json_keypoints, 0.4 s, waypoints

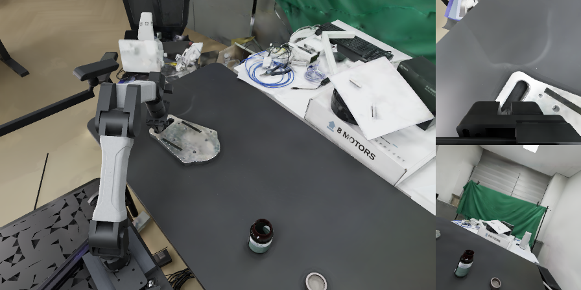R 343 381 15, 20 29 -93, 74 -67 -5, 0. Camera 28 -381 862, 40 51 -76, 79 -62 0
{"arm": {"points": [318.9, 345.3, 127.3, 335.9, 387.4, 15.8, 350.6, 373.9, 14.7]}}

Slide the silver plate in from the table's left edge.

{"arm": {"points": [328.1, 313.7, 125.5, 344.1, 341.2, 9.4, 357.9, 326.7, 9.6]}}
